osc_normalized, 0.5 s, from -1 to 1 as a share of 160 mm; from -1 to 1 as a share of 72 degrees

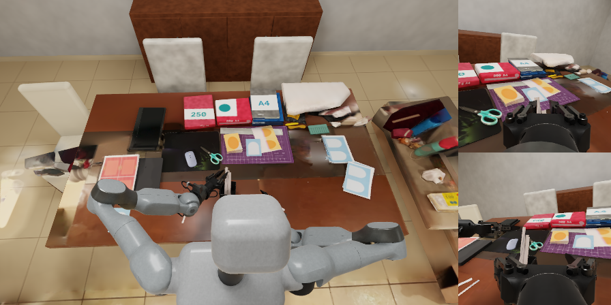R 408 -130 210, 85 41 -33, 37 -91 -17, 89. L 529 8 214, 76 -57 -32, -54 -82 19, 26. Camera -112 8 1414, 54 -2 -84, -3 -100 0

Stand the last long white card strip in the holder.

[0.000, 0.000, 0.000, 0.000, 0.000, 0.000, -1.00, -0.370, 0.389, 0.155, -0.004, 0.002, -0.002, -0.57]
